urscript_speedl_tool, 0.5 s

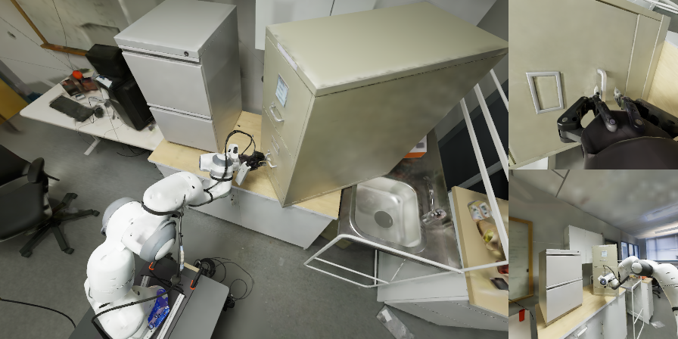R 80 894 644, 89 35 29, -34 94 -10, 41. Camera 1224, 0 83 56, 100 0 0

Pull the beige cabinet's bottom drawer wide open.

speedl(in_tool([0.000, -0.001, 0.001, -0.01, 0.00, 0.00]), a=5)
rq_move(255)
